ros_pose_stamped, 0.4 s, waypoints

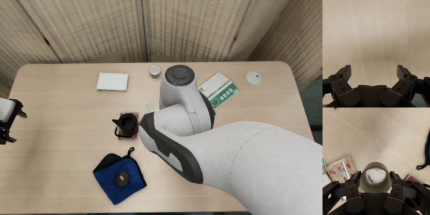R 460 -63 151, 1 3 -100, -48 88 2, 53. L 468 488 164, -1 0 -100, -98 18 0, 85. Camera 185 -21 878, 43 -2 -90, -5 -100 0
right_pose: {position: {x: 0.4598, y: -0.0628, z: 0.1510}, orientation: {x: -0.248, y: 0.969, z: 0.014, w: 0.011}}
right_gripper: {position: 0.0529}
left_pose: {position: {x: 0.4677, y: 0.4882, z: 0.1640}, orientation: {x: 0.639, y: -0.769, z: -0.001, w: 0.003}}
left_gripper: {position: 0.0848}

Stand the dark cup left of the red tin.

right_pose: {position: {x: 0.4845, y: 0.1048, z: 0.1514}, orientation: {x: -0.300, y: 0.954, z: 0.000, w: 0.003}}
right_gripper: {position: 0.0422}
left_pose: {position: {x: 0.4677, y: 0.4882, z: 0.1640}, orientation: {x: 0.639, y: -0.769, z: 0.000, w: 0.002}}
left_gripper: {position: 0.0850}
